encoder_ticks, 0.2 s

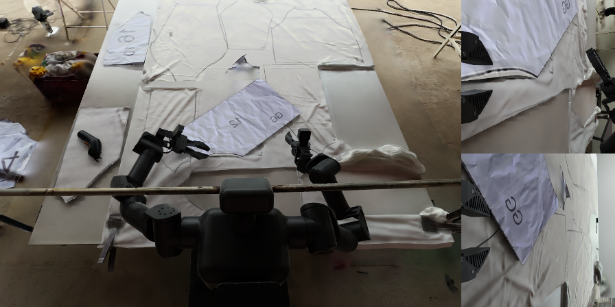R joints -2 -40 -1 -128 -64 49 -37, 555 -291 82, 88 1 -47, 1 -100 0, 43. L joints -49 49 -50 -70 34 -1 -78, 483 158 31, -6 -87 -49, -100 6 1, 35. Camera -194 37 1166, 51 0 -86, -1 -100 0
2023,1592,2037,589,1314,2609,1622,43,1496,2602,1474,1246,2433,2038,1159,35

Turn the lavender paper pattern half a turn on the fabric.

2023,1592,2037,589,1314,2609,1622,44,1491,2644,1495,1190,2476,2072,1149,40
